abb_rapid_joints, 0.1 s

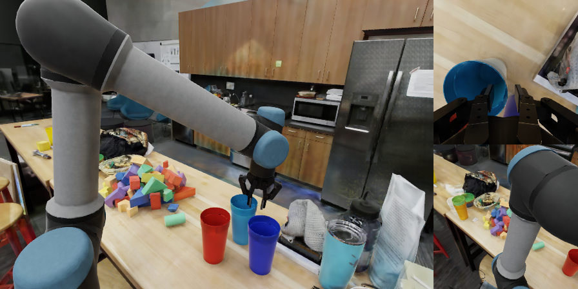R joints -223 -81 110 -117 -88 -57, 460 -236 153, -2 6 -100, 25 -97 -6, 30. Camera -145 -393 562, 84 42 -33, 46 -89 2
MoveAbsJ [-223.0,-80.5,110.3,-116.9,-88.4,-57.5], vmax, fine, tool0;
g_MoveTo 29.9;

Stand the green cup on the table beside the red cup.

MoveAbsJ [-223.0,-82.5,107.7,-112.5,-88.4,-57.5], vmax, fine, tool0;
g_MoveTo 30.0;
